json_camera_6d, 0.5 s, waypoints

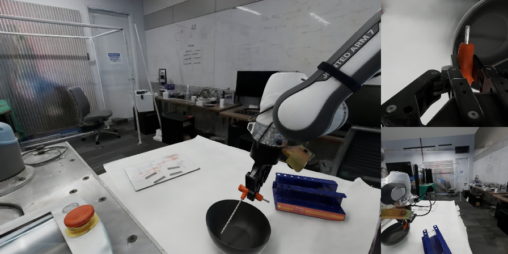R 183 197 547, -15 95 28, -66 12 -74, 21. Camera 472, -2 -95 -32
{"arm": {"position": [0.183, 0.197, 0.547], "rotation": [0.736, 0.299, -0.607, -0.660, 0.119, -0.742], "gripper": 0.021}}

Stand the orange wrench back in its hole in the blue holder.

{"arm": {"position": [0.187, 0.171, 0.534], "rotation": [0.737, 0.287, -0.612, -0.661, 0.118, -0.741], "gripper": 0.000}}
